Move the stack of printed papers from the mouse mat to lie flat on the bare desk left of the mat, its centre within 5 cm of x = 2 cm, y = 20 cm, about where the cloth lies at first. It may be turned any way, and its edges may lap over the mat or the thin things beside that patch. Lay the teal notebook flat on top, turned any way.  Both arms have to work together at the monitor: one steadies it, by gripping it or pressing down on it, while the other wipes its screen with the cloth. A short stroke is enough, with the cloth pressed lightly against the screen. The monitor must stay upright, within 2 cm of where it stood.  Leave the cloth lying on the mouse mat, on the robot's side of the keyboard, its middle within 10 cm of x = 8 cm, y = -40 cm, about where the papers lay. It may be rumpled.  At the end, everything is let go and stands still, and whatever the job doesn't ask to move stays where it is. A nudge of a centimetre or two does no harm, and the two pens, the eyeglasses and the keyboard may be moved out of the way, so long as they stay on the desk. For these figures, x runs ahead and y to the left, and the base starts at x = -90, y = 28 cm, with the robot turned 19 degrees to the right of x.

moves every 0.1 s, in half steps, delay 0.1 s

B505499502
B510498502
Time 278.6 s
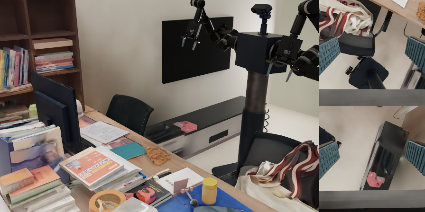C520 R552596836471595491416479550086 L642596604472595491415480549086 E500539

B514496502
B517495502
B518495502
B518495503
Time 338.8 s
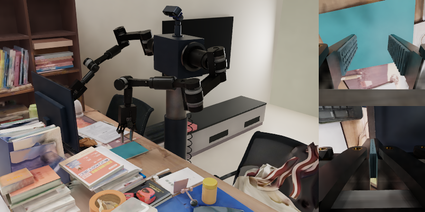C520 R338675720439566456447425462000 L454693635493600505417497445041 E500549

R611520437508496489500 L516502491509480496500
R613520438508498489500 L507502495504490497500
R613520438508498489500 L501502498
R614522437510496490500
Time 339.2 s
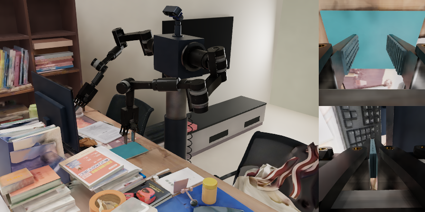C520 R362680706445574460441432456000 L457694633494600508422501437040 E500549

R616522438509496487500
R617520436509496487500
R616520438508498489500
R618520434508498489500
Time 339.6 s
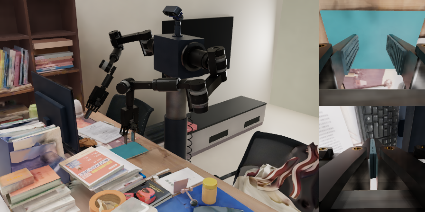C520 R387684693453581464436441451000 L457694633495600508422501437040 E500549

R616522438509498487500
R618522437509496487500
R616520438508496489500
R616520438508498489500
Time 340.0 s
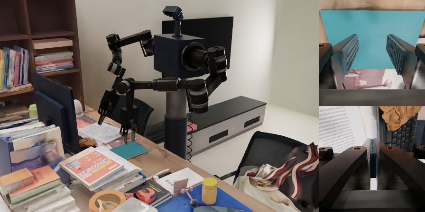C520 R411689680461587469431451447000 L457694633495600508422501437040 E500549

R618520437508498489500
R608518443508496489500
R598518449507496488500
R572512464505498491500
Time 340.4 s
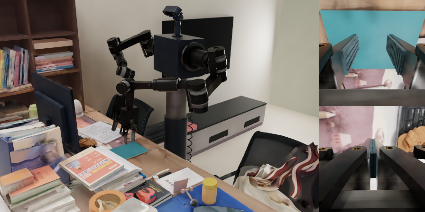C520 R433693667470592474428460443000 L457694633494600508422501437040 E500549

R549508477
R523504487
R506500497
hold
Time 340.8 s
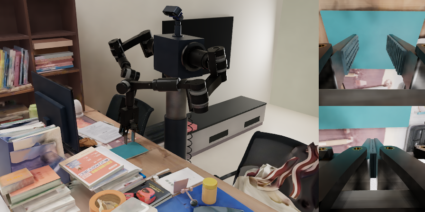C520 R440694664472593475428462442000 L457694633494600508422501437040 E500549

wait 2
R492516493 L508510489
R484532487 L519520478
R480546482501502498500 L531536460
R480554478 L540550447499502502500
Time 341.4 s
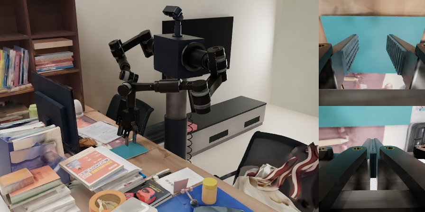C520 R436700662471593476427463443000 L460698629495599508422501437040 E500549

R487550486 L536548454
R499540493 L525542466
R506534494 L511538483
R506530494 L505536496
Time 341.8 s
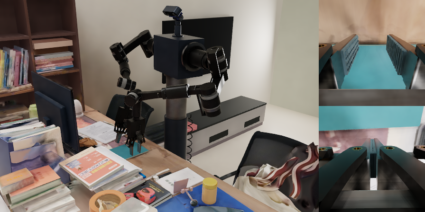C520 R435710660472593476427463443000 L466708621494599508422500437040 E500549

R509518491 L500530504
R510506490 L496526507
R511500488 L493514510
R512500486 L490504510
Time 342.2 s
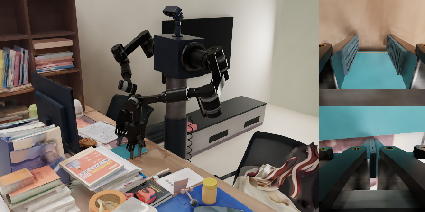C520 R437712657472593476427463443000 L466713623494599508422500437040 E500549

R507500492 L489500512
R502498496 L491500513
L493500508
L495498504
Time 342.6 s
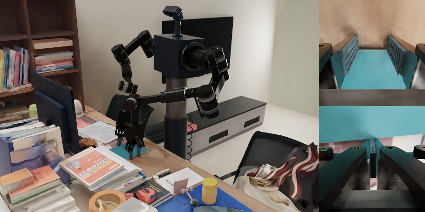C520 R437712657471593477427463442000 L465714623495600507422500437040 E500549

L497498505
L498500504
R504500497 L496500503
R504500497 L496500503
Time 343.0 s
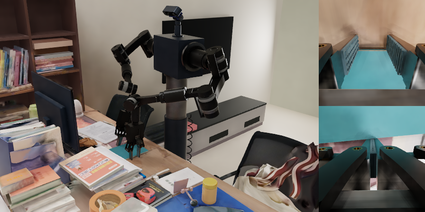C520 R436712657471593477427463442000 L464713623495600507422500437040 E500549

R504500497 L498498504
R504500497 L498498504
R505498496 L496500503
R505498496 L496500503
R504500497 L498498504
R504500497 L498498504
R502498496 L496500503
R504498497 L496500503
R509486500 L500486509
R512474502 L504472514
R508468518500496500500 L503466529502496501500
R501464532 L501466544502494501500
R481466551498490499500 L488468568502490501500
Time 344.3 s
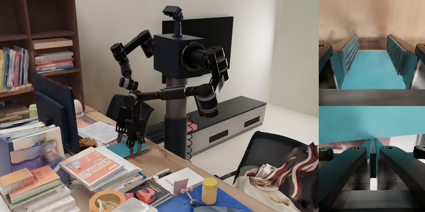C520 R437706662471593477428463441000 L466707628495600507424500436040 E500549

R466470566498484499500 L476470587502486501500
R459474571498484499500 L471472596502484501500
R459474567498484499500 L468474592501484503500
R471482550499490497500 L475480571501490503500
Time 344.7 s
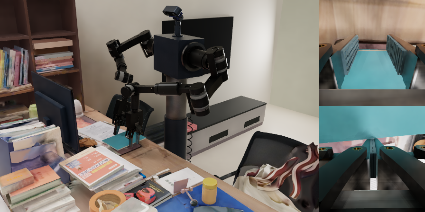C520 R428700677474593473437462433000 L461701647494600507432501427040 E500549

R479488534499494497500 L482486550500494500500
R493494512 L489492524
L494498511
R506498497 L496500503
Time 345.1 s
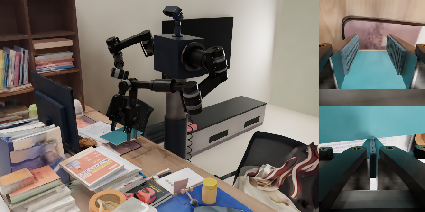C520 R425698682475593473438463431000 L459700653494600506434501425040 E500549

R506498497 L496498503
R506500497 L496498503
R506500497 L498500504
R506500497 L497500505
R506500497 L496498503
R505498496 L496500503
R506498497 L496500503
R506500497 L496498503
R505500496 L495498504
R505500496 L495500504
R506500497 L496500503 B500496496
R506498497 L498498504 B499491490
R506498497 L496498503 B499487486
R506500497 L496500503 B499485484
R506500497 L496500503 B499484481
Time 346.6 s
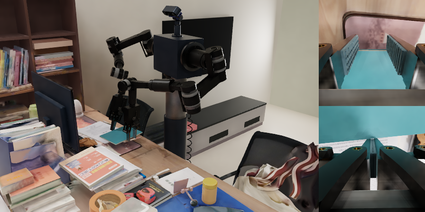C520 R424698686475593473437463432000 L457700656494600506433501426040 E500549

R506498497 L496498503 B499484481
R504498496 L496498504 B500484481
R504500496 L496500504 B500484481
R506500496 L496500503 B500484481
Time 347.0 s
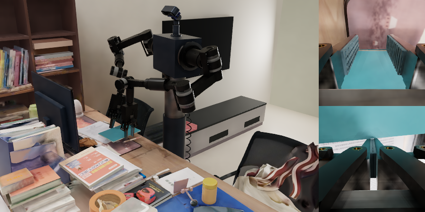C520 R420698694474593474434463434000 L452700663494600506430501429040 E500549

R506498496 L496498503 B500488486
R506500496 L497498503 B500493492
R506500496 L498500504
R506498496 L498500504
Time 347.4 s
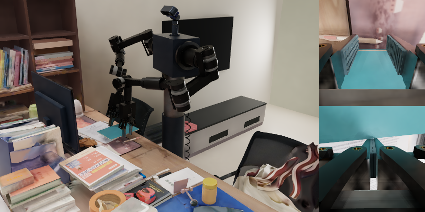C520 R419698700473593475433463436000 L450700668495600506428501430040 E500549

R506498496 L497500503
R504500495 L497498503
R489502506500498500500 L485500515501498503500
R476502516500494500500 L471502526501494503500
R451504531498492499500 L450504548502490501500
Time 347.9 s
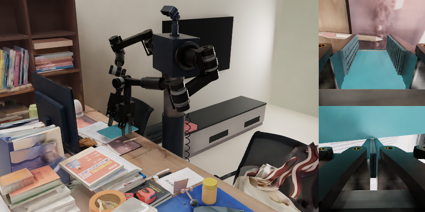C520 R416699701473593475434463434000 L448700670494600506430500429040 E500549

R429506543498490499500 L434506565502490501500
R422508548498488499500 L426506572502488501500
R419508549499488497500 L423508571502486501500
R433512542499492497500 L436512559501488503500
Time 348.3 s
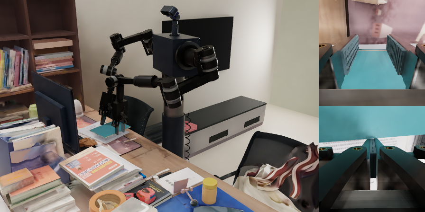C520 R399700712476593472441463428000 L433702684494600507436501423040 E500549

R449516530498494499500 L452514553501490503500
R473522517 L470522533
R492528508 L483526519
R500528500 L492526509
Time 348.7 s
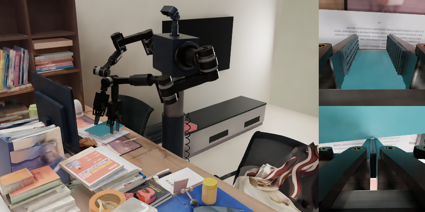C520 R391705717477593471443463427000 L426707691493600506439501421040 E500549

R503528497 L496526505
R505516498 L497514503
R506504496 L498504504
R506500496 L497500503
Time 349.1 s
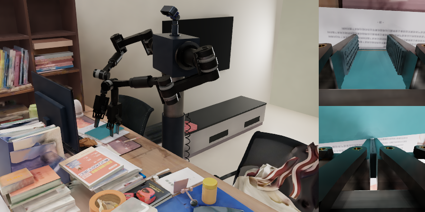C520 R391709717477593471443463427000 L426710691493600506439501421040 E500549

R505500498 L495498502
R503498497 L497498503
R504498495 L497498503
R506500496 L496500500
R505500498 L497500503
R503500497 L495498502
R504500495 L495498502
R506500496 L497500503
R505500498 L497500503
R506498496 L497498501
R504498495 L497498503
R497500501 L501498498
R490498507 L508498492
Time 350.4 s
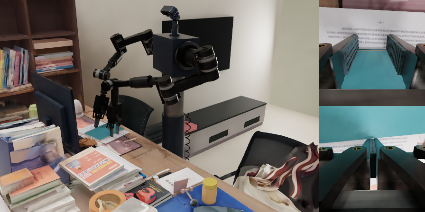C520 R391708717477593471443463427000 L427710691493600507440501420040 E500549

R489496510 L509498489
R486494511 L513498486
R486470511 L511482490
R486446511 L506468492
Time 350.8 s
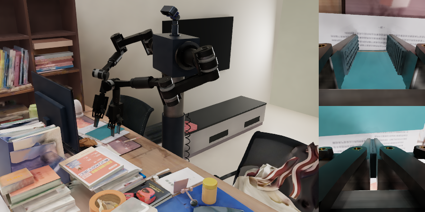C520 R389706719478593470443463427000 L428708689492599507440501420040 E500549

R460452541 L513452486
R434464571 L521440481
R426476583 L520454478
R429482580 L519472482
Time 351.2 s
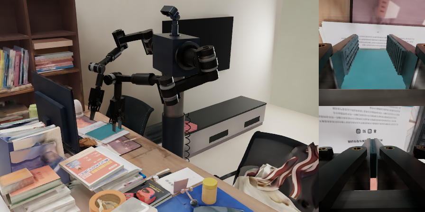C520 R379697731479593470444463426000 L432697686491599507440500420040 E500549

R450488559 L511488490
R465494539 L502498496
R483498519
R496498505
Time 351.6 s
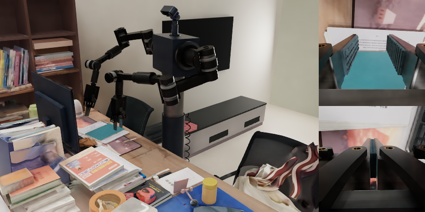C520 R370696740478593470443463427000 L434696685492599507440500420040 E500549

hold
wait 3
R497514492 L506514492498504499500
R495526482 L512528483498506499500
R493540475 L518542479500508500500
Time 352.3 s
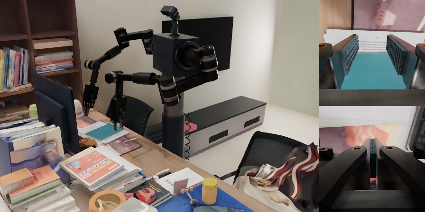C520 R369698739478593470443463427000 L435699684492600506438500422040 E500549

R491548470500502500500 L519552476500510500500
R498544479 L512546483
R502536490 L505538493
R502534495 L500534500
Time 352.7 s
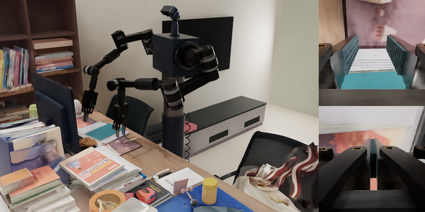C520 R368707734478593470442463427000 L438708680493599507435500424040 E500549

R503534497 L497532503
R509522495 L492518508
R510508491 L489506510
R510502491 L489500510
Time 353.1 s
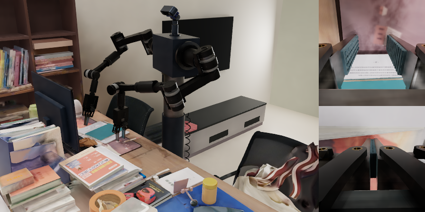C520 R369712733478593470442463427000 L436713681493600507435500424040 E500549

R510502491 L489500510
R513500490 L487500510
R513500490 L489500510
R510500491 L492500508
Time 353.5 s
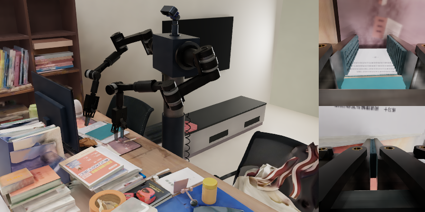C520 R371712732477593470442463427000 L435713682494600506435500424040 E500549

R513500490 L496498505
R510500493 L496498505
R507500494 L496500505
R506500496 L497500503
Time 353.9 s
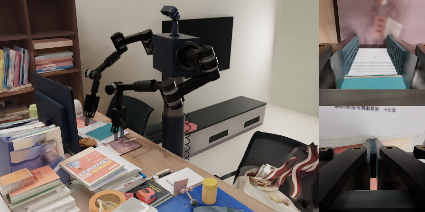C520 R371712732476593471442463428000 L435713682494600506435500424040 E500549

R506500496 L497498503
R507500494 L496498505
R507500494 L495500502
R506500496 L495500502
R506500496 L496500505
R507500494 L496498505
R509500495 L497498503
R506500496 L496500505
R506500496 L495500502
R506500496 L497498503
R507500494 L496498505
R507500494 L497500503
R506500496 L497500503
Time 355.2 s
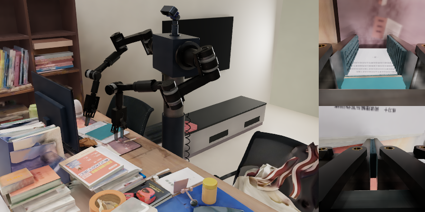C520 R371712732476593471442463427000 L435713682494600506436501424040 E500549

R507500494 L495500502
R507500494 L497500503
R506500496 L496498505
R507486494 L496484505
R510470493 L496470505
R523464488498502499500 L505464494502502501500
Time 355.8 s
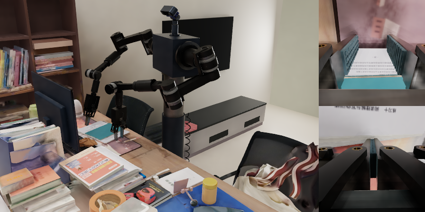C520 R371709732477593472442463427000 L435710681494600505435500424040 E500549

R536462483498506499500 L514462482502506501500
R562468475500508500500 L533468460501510503500
R583474465500510500500 L549474448501514503500
R598482460498514499500 L556482433502516501500
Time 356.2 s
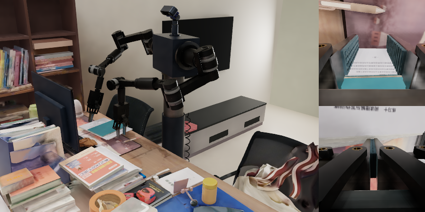C520 R383703728474593474436463432000 L442704674494600506430500429040 E500549

R605486461498518499500 L555486430502518501500
R608488458500516500500 L556488428500518500500
R607488455500514500500 L558490432500518500500
R605490455498514499500 L557492435501518503500
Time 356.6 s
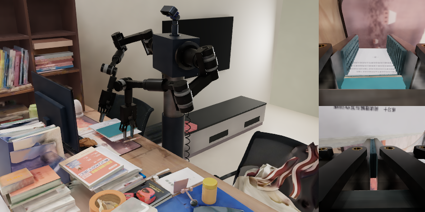C520 R404700721470593478427463443000 L456701659496600507420501440040 E500549

R603490456498512499500 L553490438501516503500
R579492465498508499500 L540492459502512501500
R558494473498504499500 L525494472502508501500
R531496485 L511496490
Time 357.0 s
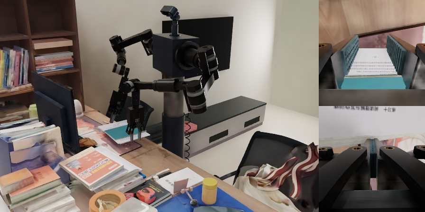C520 R420699714468593481422463450000 L466699647496600507415501447040 E500549

R513498490
R505500494 L497498507
R505498494 L497498507
R505498494 L497500507
R505500494 L495500506
R507500494 L495498506
R505498494 L497498507
R505498494 L497498507
R505498494 L497498507
R505498494 L497498507
R505498494 L497500507
R507500494 L497500507
R507500494 L497498507 B501502505
R506498492 L495498506 B501504511
R506498492 L495498506 B501506516
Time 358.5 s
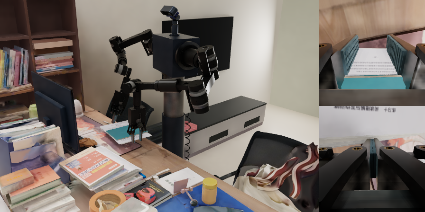C520 R421699714468593481422463449000 L466699647496600507415501447040 E500549

R505500494 L497498507 B502507518
R507500494 L497498507 B502508519
R505498494 L497500507 B502508520
R505498494 L497500507 B502509520
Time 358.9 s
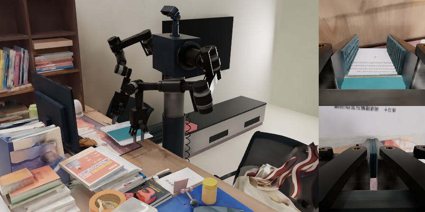C520 R423699708469593479424463447000 L470699642496600507417501444040 E500549

R505498494 L496498507 B502509520
R506498492 L495498506 B502509520
R508498493 L495498506 B502508520
R507500495 L496498507 B502508520
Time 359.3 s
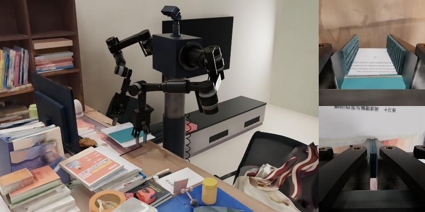C520 R424699701470593478426463444000 L474699638496600507419501441040 E500549

R506500494 L496498507 B502508521
R507498492 L496500507 B502508521
R506498494 L496500507 B502509521
R506498494 L496498507 B502509520
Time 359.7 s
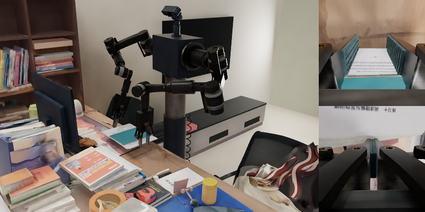C520 R426699695471593477428463441000 L478699633495600507422501438040 E500549

R509498493 L496498507 B502509520
R508498495 L496498507 B502508520
R506498494 L494498506 B502508520
R507500493 L494498506 B501508521
